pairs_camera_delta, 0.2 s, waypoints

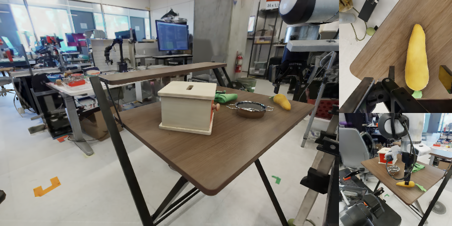R 438 -78 618, 2 93 37, -98 -5 19, 66. Camera 229, -3 -92 -38

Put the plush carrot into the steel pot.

position x=-3 y=+20 z=+21 rotation rx=+1.2 ry=+0.0 rz=-0.3 grip=+1
